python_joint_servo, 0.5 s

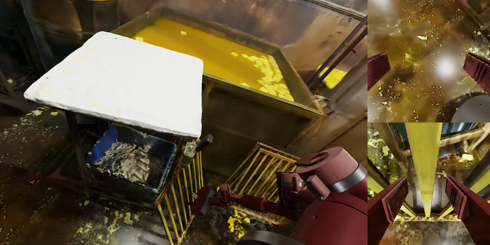R joints 124 -50 -148 -40 -15 -16 61, 342 -549 31, 55 21 -81, 38 -92 3, 47. L joints 75 89 -78 -84 9 46 -16, 469 402 219, 50 0 -87, -1 -100 0, 92. Base. Head -41 51. Camera 209 -34 1140, 43 -57 -70, -60 -76 25
right.servo_j([2.172, -0.875, -2.577, -0.697, -0.262, -0.286, 1.066])
right.gripper.move(0.047)
left.servo_j([1.309, 1.550, -1.355, -1.460, 0.158, 0.811, -0.280])
left.gripper.move(0.092)
base.move(0.000, 0.000, 0.000)
head.move(-0.711, 0.891)

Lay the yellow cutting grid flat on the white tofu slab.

right.servo_j([2.180, -0.887, -2.578, -0.677, -0.263, -0.293, 1.063])
right.gripper.move(0.039)
